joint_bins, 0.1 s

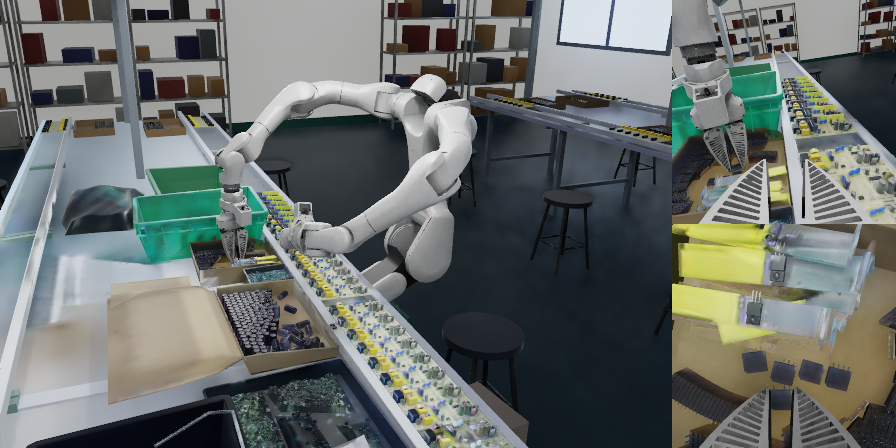R joints 16 -25 -132 -69 35 -16 58, 586 -185 18, 0 0 -100, 96 27 0, 19. L joints 4 62 117 -87 -62 -32 -52, 464 23 162, -3 -95 -32, -99 8 -14, 33. Camera 912 1686 826, -32 -88 -34, -94 34 0

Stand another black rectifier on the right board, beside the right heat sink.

129 128 128 128 128 128 129 24 128 128 128 128 128 128 128 73
